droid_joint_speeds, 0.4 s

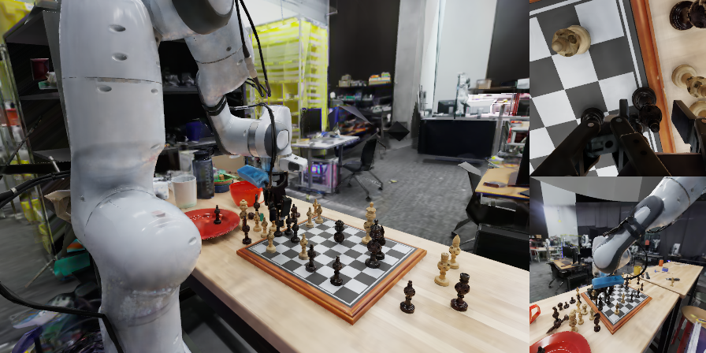R joints 4 2 18 -136 0 140 37, 463 191 71, -1 2 -100, 26 97 2, 41. Camera -100 -405 431, 64 73 -26, 75 -66 -3

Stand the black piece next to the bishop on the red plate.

[0.00, 0.00, 0.00, -0.01, 0.00, 0.02, 0.00, 0.50]
